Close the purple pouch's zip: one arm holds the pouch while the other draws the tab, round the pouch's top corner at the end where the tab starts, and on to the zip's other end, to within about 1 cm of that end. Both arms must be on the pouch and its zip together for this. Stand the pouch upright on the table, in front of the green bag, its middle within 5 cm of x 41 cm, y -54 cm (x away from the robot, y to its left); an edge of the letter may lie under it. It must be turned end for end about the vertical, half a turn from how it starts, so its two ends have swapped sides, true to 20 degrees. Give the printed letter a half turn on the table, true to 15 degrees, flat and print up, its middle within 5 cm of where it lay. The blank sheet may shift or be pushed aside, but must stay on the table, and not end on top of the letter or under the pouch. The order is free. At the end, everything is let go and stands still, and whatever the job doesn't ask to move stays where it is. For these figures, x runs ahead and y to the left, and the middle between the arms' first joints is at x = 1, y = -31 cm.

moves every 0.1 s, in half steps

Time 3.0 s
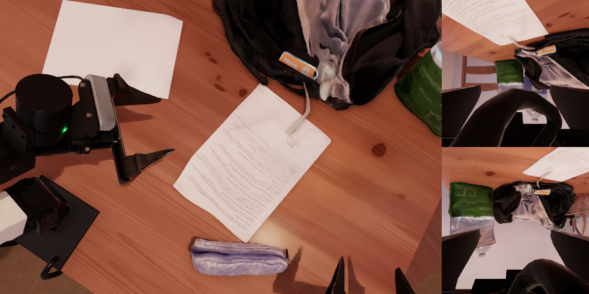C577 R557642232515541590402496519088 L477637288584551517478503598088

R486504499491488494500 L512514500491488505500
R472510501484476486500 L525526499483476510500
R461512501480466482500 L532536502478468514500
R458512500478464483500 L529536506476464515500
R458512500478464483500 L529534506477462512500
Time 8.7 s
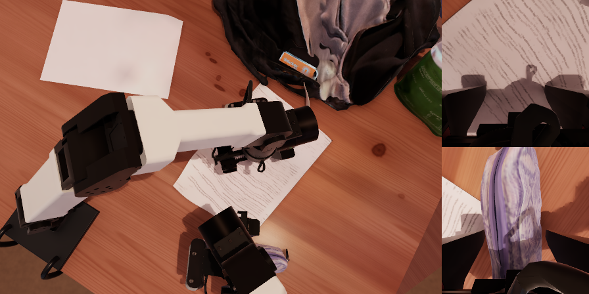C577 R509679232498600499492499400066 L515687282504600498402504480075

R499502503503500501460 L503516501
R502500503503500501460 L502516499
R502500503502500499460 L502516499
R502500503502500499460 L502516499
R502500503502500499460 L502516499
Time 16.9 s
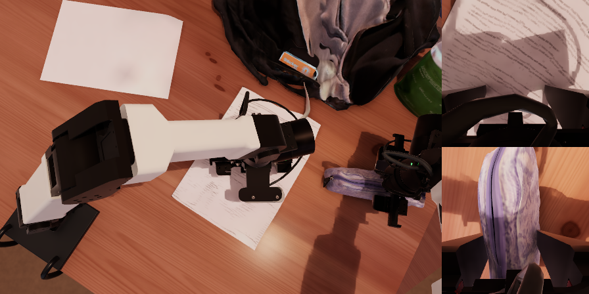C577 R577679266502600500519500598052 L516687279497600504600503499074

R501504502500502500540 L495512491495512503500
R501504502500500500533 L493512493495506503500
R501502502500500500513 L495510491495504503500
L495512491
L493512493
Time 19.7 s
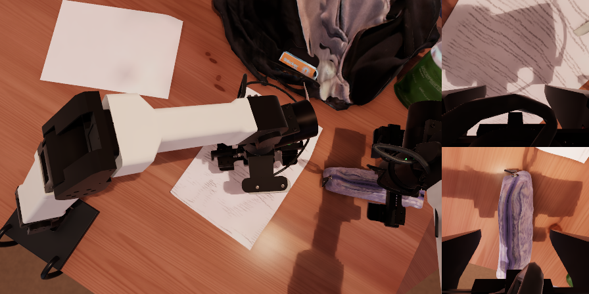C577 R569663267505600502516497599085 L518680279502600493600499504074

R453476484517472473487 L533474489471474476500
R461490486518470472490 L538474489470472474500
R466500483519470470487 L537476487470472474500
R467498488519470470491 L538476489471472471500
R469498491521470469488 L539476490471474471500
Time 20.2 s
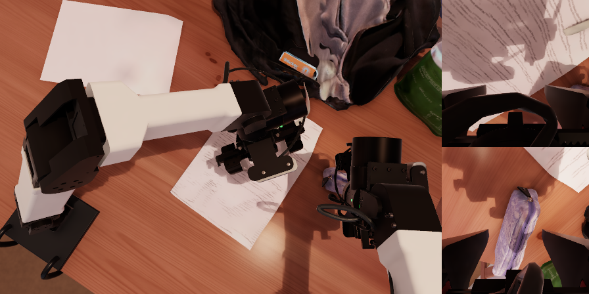C577 R557661261524595520488482598064 L525677278524594474594484530074

R474500492520470471492 L539474490471474471500
R478502495520470471488 L539476490471472471500
R482504497522470470492 L539474490471472471500
R484506500522470470489 L538476493471472471500
R489506505522470470493 L539476495471474471500
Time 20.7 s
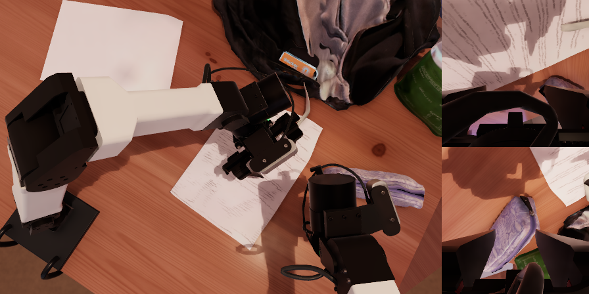C577 R552665258536584540461475589048 L530676277546581464582477553074

R491508505522470470490 L537478496471474471500
R493510507522470470493 L537478496470474469500
R495510510522470470490 L536480497470472469500
R496510512522468470493 L534480498471472468500
R498510513522468470491 L535482500472474470500
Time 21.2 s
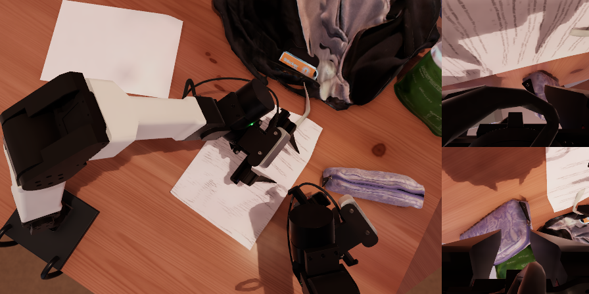C577 R551670258541569559436475573033 L535677276568562461563478574074

R497510514524468471494 L533484501471474468500
R497508514524468471491 L531488500472474470500
R496506516524468471493 L529486501472474470500
R495506515524468471491 L532484502473474467500
R495506515525468473494 L530486503474472469500
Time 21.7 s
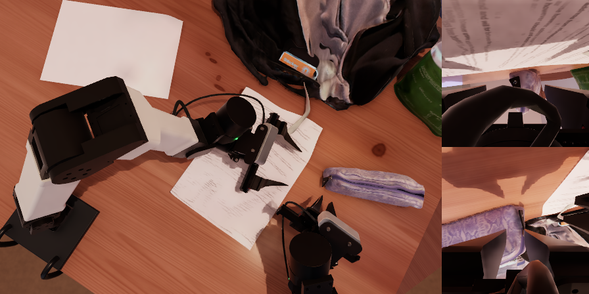C577 R551676258538551577416483552020 L539680276585541467542486590074

R495506515523472476495 L525484503479478473500
R494502513522476482500 L521478504485484479500
R493500511517480485500 L516480504490488483500
R495496510516484488500 L513482502492490486500
R495498508514486492500 L510484501496494490500
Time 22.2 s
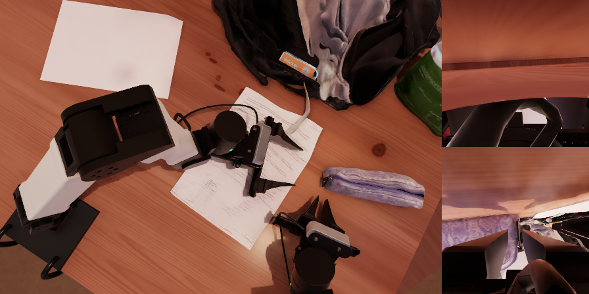C577 R551681260532540586408491538017 L541680277592529473530492595074

R496498505514488492500 L510482501499498491500
R494500506512488493500 L507482500500500493500
R496498505510490494500 L506484499
R496492505510492496500 L506484499
R495488503506496499500 L504486500
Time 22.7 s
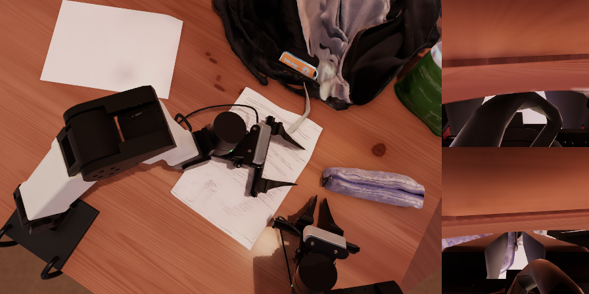C577 R551683261528534590405494531017 L542679277593526474529492595074

R497488502 L503490501
R497494499 L502496499
R497496499
R497496499
R496496500
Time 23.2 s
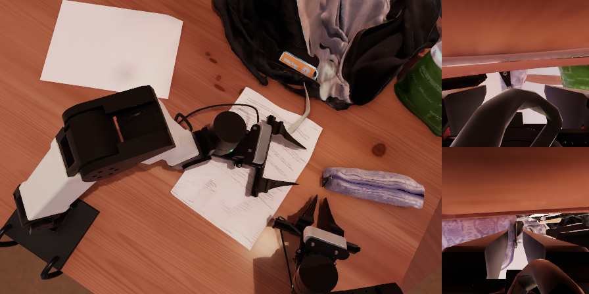C577 R551682261527533590405494531017 L542678277593525474529491595074

R497498499
hold
hold
hold
R504500510
R508502516
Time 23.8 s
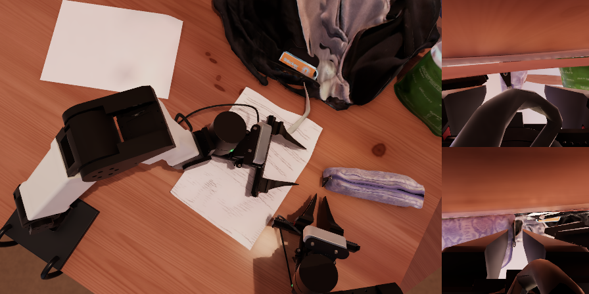C577 R551682262527532591405494530017 L542678277593525474529491595074

R511504522501500502500
R511508519
R508506521499502505500
R505504523500504507500
R502504522500504512500
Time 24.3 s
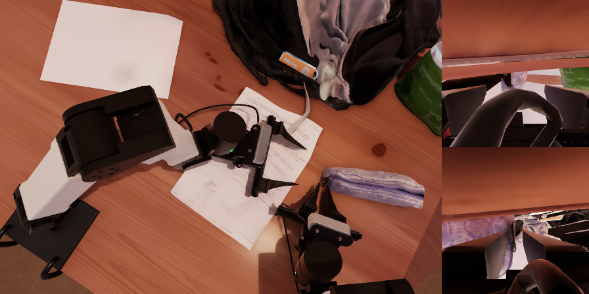C577 R552682267527532591405491531017 L542678277593525474529491595074

R502506518500504512500
R503506512501504509500
R502504511501504509500
R501504513502506511500
R499502514502506511500
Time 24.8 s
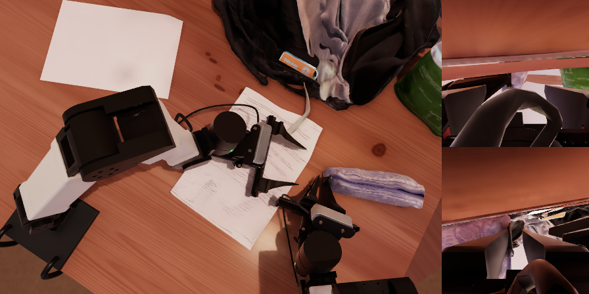C577 R552682271527532591407483533017 L542678277593525474529491595074

R503504505500504507483
R508506498499502503483
R508504498498502501494
R506502499
R503502498
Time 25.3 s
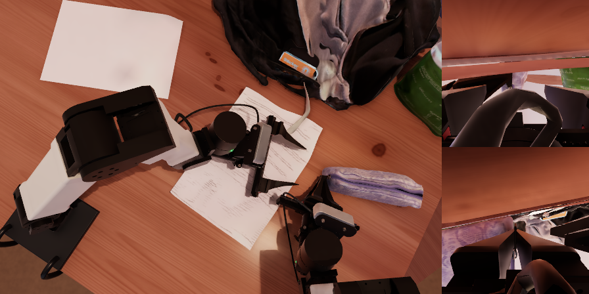C577 R553682271527532591408481534002 L542678277593525474529491595074

hold
R504502500
R503502501
hold
R502502499
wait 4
R497502499498504513499
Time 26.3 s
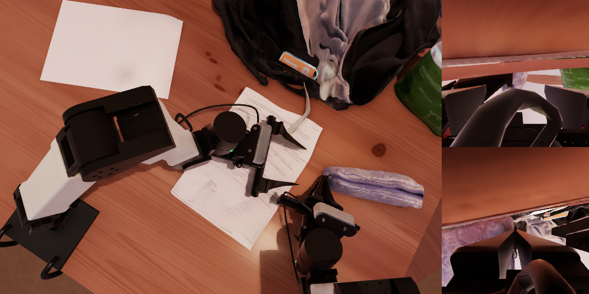C577 R553682271527533590408480535002 L542678277593525474529491595074

R495500499496508528499
R492500498495508538499
R487498498496508543499
R487496501496508543499
R488496503496510543499
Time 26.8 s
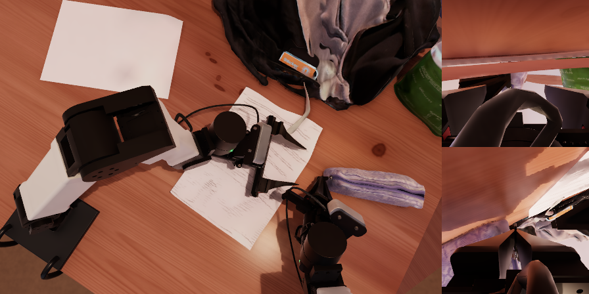C577 R551682271524543587420457543002 L542678277593525474529491595074

R488496503497510544499
R488496503497512544499
R488494503497512544499
R489492505497514544499
R490492504498514543499
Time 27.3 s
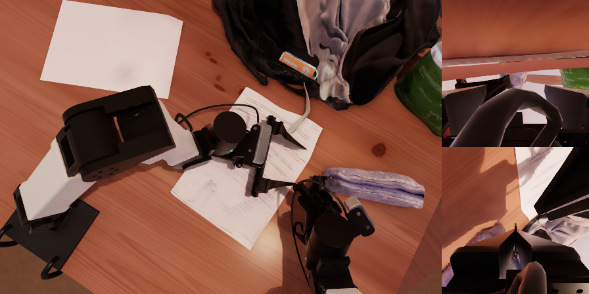C577 R549680271517553583444436552002 L542678277593525474529491595074

R490490504497514542499
R491490505497514542499
R491490505497516542499
R493488507498516543499
R493488507500516542499
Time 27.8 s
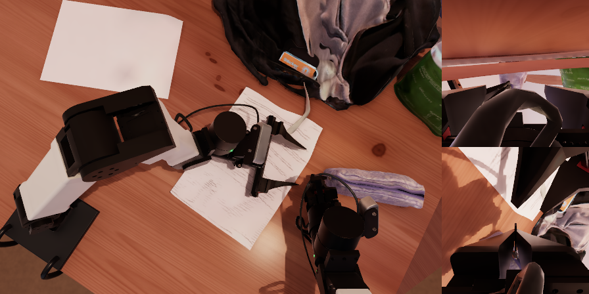C577 R547679272510559580474424560002 L542678277593525474529491595074

R493488507500516542499
R494486509499516540499
R495486508500516542499
R495486508500518542499
R495484508500518542499 L517500494
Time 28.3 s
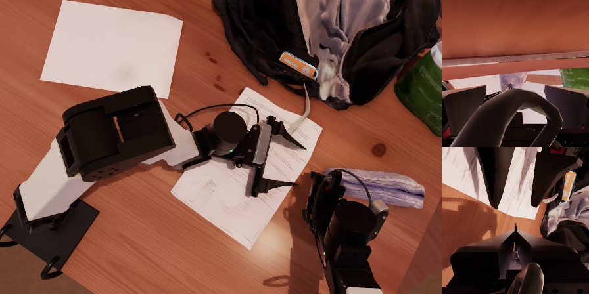C577 R546676272502562578508422562002 L543678277593525474529491595074

R496484509500516542499 L538502489
R498484508502516541499 L550506486
R498484508502516541499 L553510484500500504500
R497486507502510527499 L533508492
R498486508501508525499 L528512497499498503495
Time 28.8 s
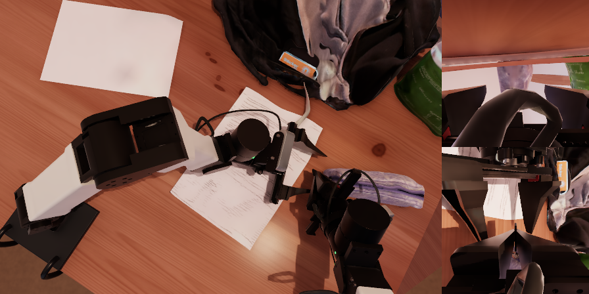C577 R546674273494563578537429560002 L553678273593525472531491595074

R498486508502510527499 L533512496499498503495
R498486508501508525499 L529510494
R498486508503508524499 L523510495
R500486507503506524499 L521514496
R500486507504506521499 L519514500
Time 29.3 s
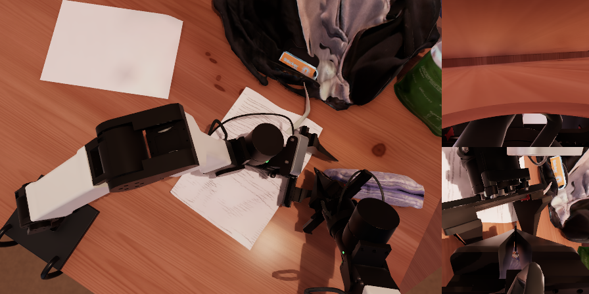C577 R547673274489562578554438557002 L560680271593525472532491594070

R498488508504504514499 L512510500
R498490508504500507499 L510508501
R498490508505498504499 L513508502
R498490508 L514510501
R498490508 L513512499
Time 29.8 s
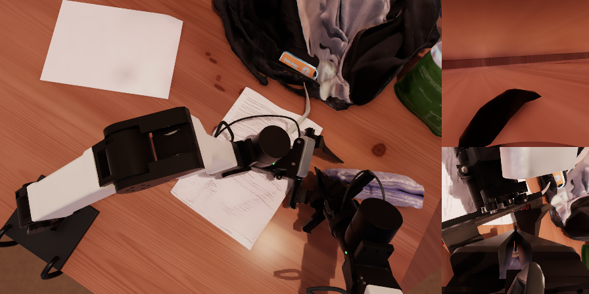C577 R547673274487561578558440556002 L563681271593525472531491594070

R497490507 L509510499
R499492505 L504506502499498503460
R499494503 L502504503499498503460
R499496503 L500504504501498502460
L500504504501496502460
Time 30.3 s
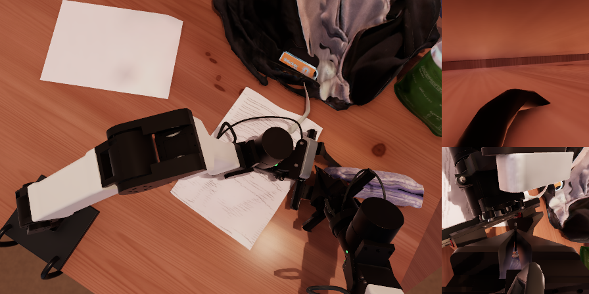C577 R547672275487560579558440556002 L563681270592525471532491594048

L500504504501496502460
L500504504500498500460
L500504504
L499504503
L499502503
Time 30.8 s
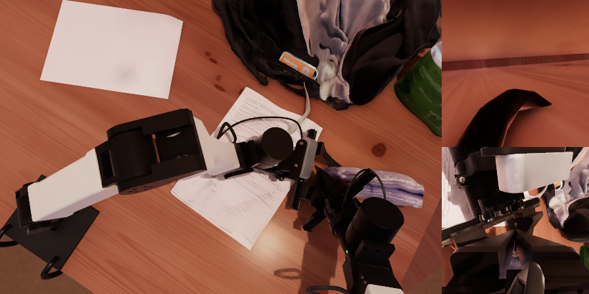C577 R547672275487560579558440556002 L564682271593525472531491595046

hold
L499502498498500501460
L499502498498500501460
R501488502501506506499 L500502500500500500460
R504478502501512513499
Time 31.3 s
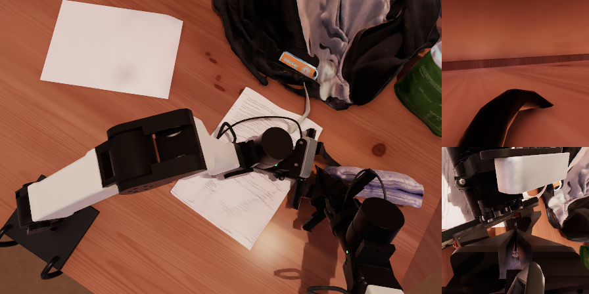C577 R547671275487560579558440555002 L564682271593525473530491595044

R505470501502514518499
R505470501502514518499
R507468500502514518499
R507468500502514518499
R512468500503512520499
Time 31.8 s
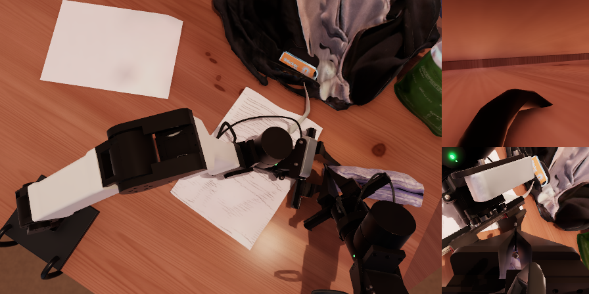C577 R549665274489558581573449546002 L564681271593525473530491595044

R513470499504512518499
R518474496504512518499
R523476495504512521499 L497504499
R532478495505514527499 L497504499
R539480495504518530499
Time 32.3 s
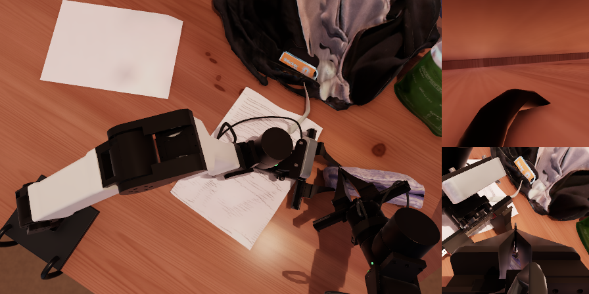C577 R555660273488555582585463538002 L564681271593525473530491595044

R547480497505524532499
R552482496505526535499
R561484496503524536499
R565486495503520536499
R571488494500516535499
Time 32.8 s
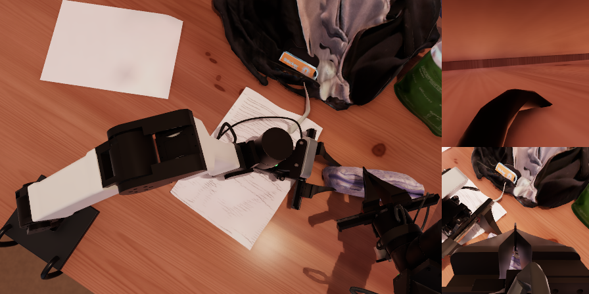C577 R566658271483550585596490525002 L564681271593525474529491595044

R576492494498516534499
R578496494495516534499
R578500494495516534499
R577502492493514535499 L500500496
R579504491490514534499 L499500494
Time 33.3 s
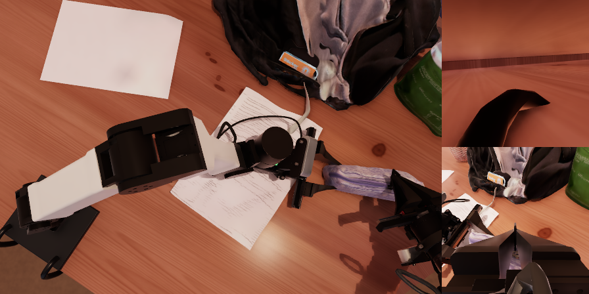C577 R579657270473547584596522519002 L564681272593525474529491595044

R578508490488512533499 L499502494
R575512489485510533499 L499502494
R566516490486508530499 L499502494
R555520490484506528499 L499502494
R546518491486504523499 L499502494
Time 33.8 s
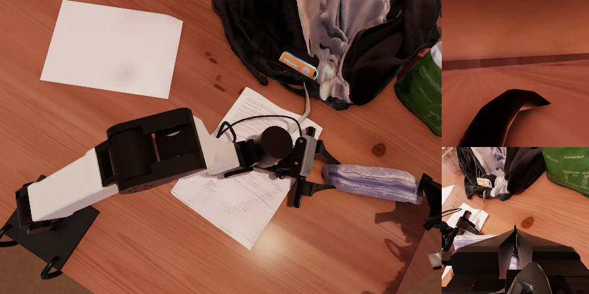C577 R594661268465548580588547510002 L564681272593525474529491595044

R534518491488502519499 L500500496
R531518490491504515499
R528520492493504511499
R527524495491504508499
R526528493491504508499
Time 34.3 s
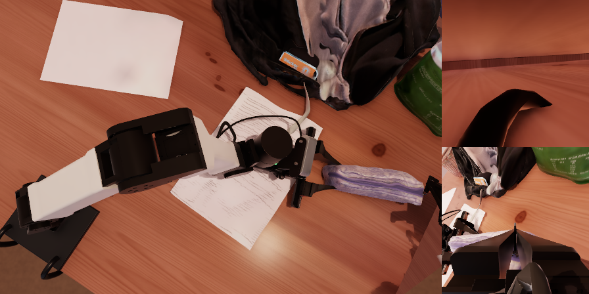C577 R599665268460548578582557507002 L564681272593525474529491595044

R519520493493504504499
R516522492492504502499
R517524494492504502499
R517528494490506504499
R515520493492504502499
